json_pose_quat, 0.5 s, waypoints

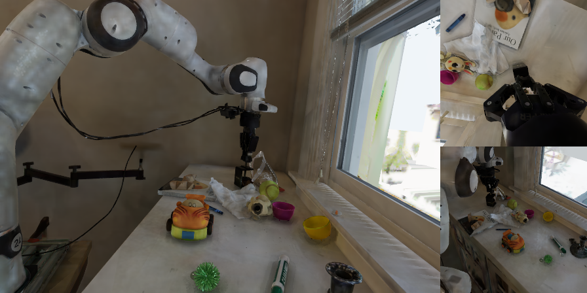R 643 279 106, 0 0 -100, 2 100 0, 31. Camera 329 -562 266, 24 96 -14, 97 -23 8
{"arm": {"position": [0.643, 0.279, 0.106], "rotation": [0.001, 0.008, 1.000, 0.000], "gripper": 0.031}}

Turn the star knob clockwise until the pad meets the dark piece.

{"arm": {"position": [0.639, 0.279, 0.101], "rotation": [0.002, 0.559, 0.829, 0.000], "gripper": 0.000}}
